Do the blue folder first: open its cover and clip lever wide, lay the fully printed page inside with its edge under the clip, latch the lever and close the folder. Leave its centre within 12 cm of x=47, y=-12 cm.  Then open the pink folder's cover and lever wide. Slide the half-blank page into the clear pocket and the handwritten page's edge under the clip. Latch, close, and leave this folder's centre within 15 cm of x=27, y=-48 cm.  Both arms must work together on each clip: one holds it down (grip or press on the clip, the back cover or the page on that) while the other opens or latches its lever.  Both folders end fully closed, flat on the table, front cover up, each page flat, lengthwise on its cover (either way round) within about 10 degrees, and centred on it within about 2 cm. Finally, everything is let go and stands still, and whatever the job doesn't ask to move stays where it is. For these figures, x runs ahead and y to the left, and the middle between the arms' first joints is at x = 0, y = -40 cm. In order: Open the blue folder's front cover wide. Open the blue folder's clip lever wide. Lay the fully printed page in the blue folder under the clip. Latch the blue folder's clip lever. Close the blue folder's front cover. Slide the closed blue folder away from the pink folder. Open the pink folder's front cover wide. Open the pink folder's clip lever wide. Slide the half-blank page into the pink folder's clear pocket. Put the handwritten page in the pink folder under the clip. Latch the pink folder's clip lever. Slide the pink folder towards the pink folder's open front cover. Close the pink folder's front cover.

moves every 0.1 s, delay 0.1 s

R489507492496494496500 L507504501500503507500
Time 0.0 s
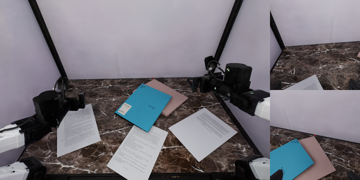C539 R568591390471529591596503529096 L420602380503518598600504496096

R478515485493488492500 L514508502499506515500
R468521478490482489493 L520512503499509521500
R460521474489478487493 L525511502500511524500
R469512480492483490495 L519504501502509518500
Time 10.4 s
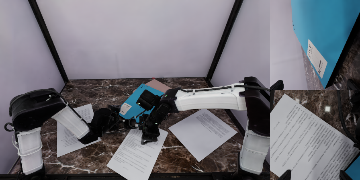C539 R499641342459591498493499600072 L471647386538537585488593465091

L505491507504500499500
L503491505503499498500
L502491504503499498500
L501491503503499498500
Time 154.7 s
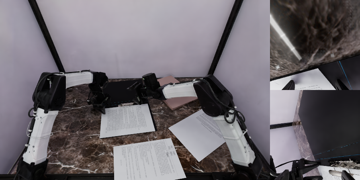C539 R487639417429551548541586469078 L447658400523597490532502595058

R525504500503494503500 L495534474487500505500
R519505499503495502500 L495534474487500506500
R516507499502496502500 L495534474487500506500
R513509498502496501500 L495534474487500506500
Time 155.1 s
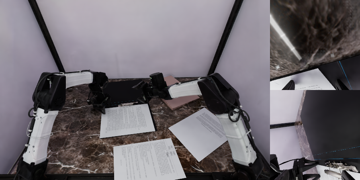C539 R494639418426548548539588472078 L447658400523597490532502595058

R513510497501496501500 L495534474487500506500
R514510498501497500500 L495534474486500505500
R514510498500497500500 L495534474487500505500
R513509498 L495534474487500506500
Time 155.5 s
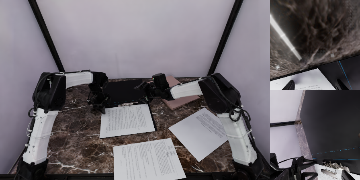C539 R496641419425547546539588473078 L447658400523597490532502595058

R513509498 L495534474487500506500
R512509497 L495534474487500506500
R510508497 L495534474487500506500
R507507497 L495534474487500506500
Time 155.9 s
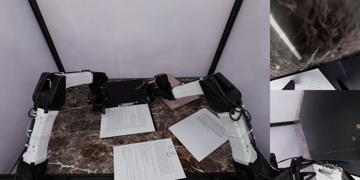C539 R499642419424547545539588474078 L447658400523597490532502595058

R505506497 L495534474486500505500
R505505496 L495533474487500505500
R505506497 L495534474487500506500
R505505497 L495534474487500506500
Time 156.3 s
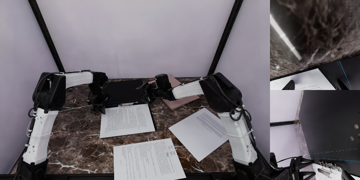C539 R499642419424547545540588474078 L447658400523597490532502595058

R503503499 L495534474487500506500
R502501500 L495534474487500506500
L495534474487500505500
L495534474486500505500
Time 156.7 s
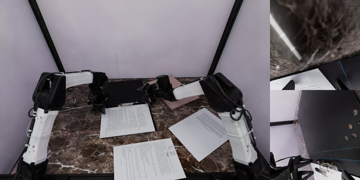C539 R500643418424547545540588474078 L447658400523597490532502595058

L495534474486500506500
L495534474487500506500
L495533474487500506500
L495534474487500506500
R499506499 L495534474487500506500
R498510498 L495533474487500505500
R497513497 L495534474486500505500
R496516497 L495533474487500505500
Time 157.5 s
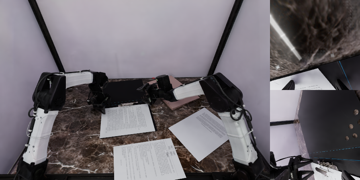C539 R500643418424547545539588475078 L447658400523597490532502595058

R496516497 L495534474487500506500
R496519498 L495534474487500506500
R497522498 L495534474487500506500
R496526498 L495534474487500506500
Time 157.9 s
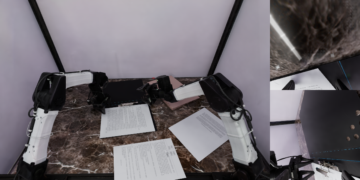C539 R500643418423545546538589477078 L447658400523597490532502595058

R497528497497500498500 L495534474486500506500
R497529497497500498500 L495534474486500505500
R497530496496500498500 L495534474487500505500
R498531496496500497500 L495534474487500506500
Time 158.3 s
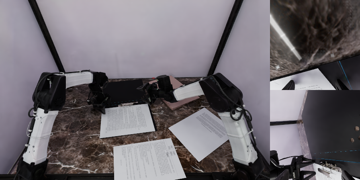C539 R500642419423543547537590479078 L447658400523597490532502595058

R498532496495500497500 L495534474487500506500
R498532495495500497500 L495534474487500506500
R498530495495500497500 L495534474487500506500
R498521496496500498500 L495534474487500506500
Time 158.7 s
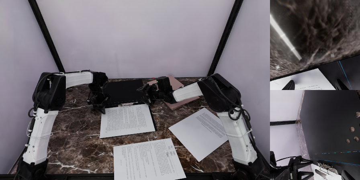C539 R500646419423545546538590477078 L447658400523597490532502595058

R497508497 L495534474486500505500
R497500498 L495533474487500505500
R498500499 L495533474487500506500
L495534474487500506500
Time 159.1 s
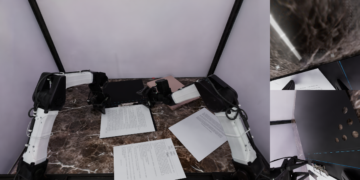C539 R499649417423546544539589476078 L447658400523597490532502595058

L495534474487500506500
L495534474487500506500
L495533474487500505500
R497500500 L495534474486500505500
R494499500 L495533474487500505500
R490499499 L495534474487500506500
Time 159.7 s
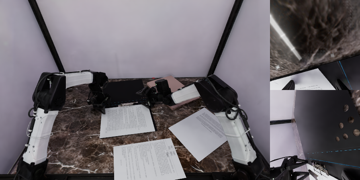C539 R499649417423546544539589475078 L447658400523597490532502595058

R487499499 L495533474487500506500
R485499498 L495534474487500506500
R486499499 L495534474487500506500
R489499500 L495534474487500506500
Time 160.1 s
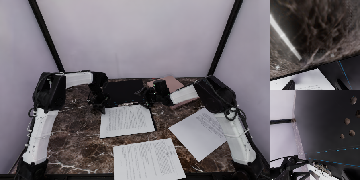C539 R496649416423546544539589476078 L447658400523597490532502595058

R490499501 L495534474487500505500
R490499501 L495534474486500505500
R490499500 L495534474487500506500
R492499500 L495534474487500506500
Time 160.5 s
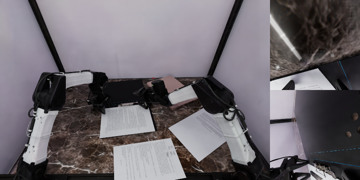C539 R494649416423546545539589476078 L447658400523597490532502595058

R495499500 L495534474487500506500
R497499501 L495533474487500505500
R498499502 L495533474487500505500
R498499502 L495534474487500506500
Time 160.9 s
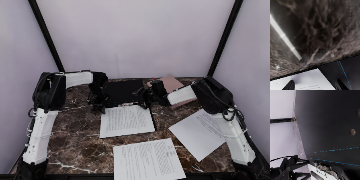C539 R493649416423546544539589476078 L447658400523597490532502595058

R498500501 L495534474487500506500
R498499501 L495534474487500506500
L495534474487500506500
L495533474487500505500
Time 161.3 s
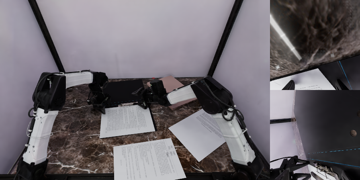C539 R492650416423547544539588475078 L447658400523597490532502595058

L495534474486500505500
L495534474487500506500
L495534474487500506500
L495533474487500506500
R497499502500502500500 L495534474487500506500
R494498504500503500500 L495534474487500505500
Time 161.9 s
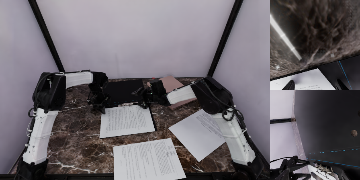C539 R492650416424547544539588475078 L447658400523597490532502595058

R492497505500504500500 L495534474486500505500
R491496506500505500500 L495534474487500506500
R493494507501505500500 L495534474487500506500
R494491508501505500500 L495534474487500506500
